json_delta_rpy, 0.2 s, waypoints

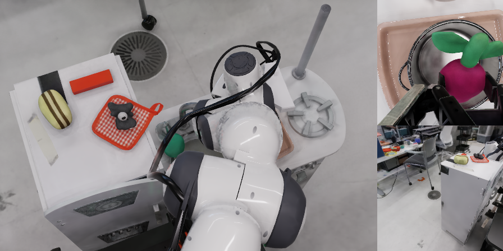R 548 -417 -287, -9 -19 -98, -100 6 8, 50. Camera 96 -65 1054, 35 -13 -93, -34 -94 0

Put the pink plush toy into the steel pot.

{"arm": {"position": {"x": 7.2, "y": -2.5, "z": -20.3}, "rotation": {"roll": -0.3, "pitch": -0.7, "yaw": 0.3}, "grip": 0.11}}
